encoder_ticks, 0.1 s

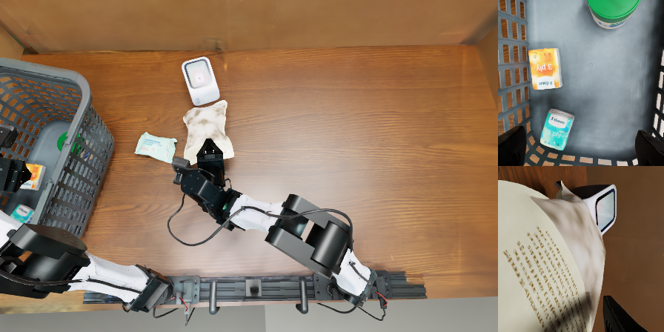R joints 59 122 66 27 50 -63, 374 121 96, 95 10 -29, 30 -7 95, 32. L joints 52 110 116 -82 9 63, 270 548 236, 27 10 -96, -17 -97 -15, 66. Camera 52 18 902, 31 -1 -95, -2 -100 0
2715,3442,2794,2359,2619,1333,32,2645,3295,3364,1113,2151,2769,66

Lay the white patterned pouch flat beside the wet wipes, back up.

2721,3522,2832,2386,2661,1268,29,2644,3345,3291,1163,1967,2913,65
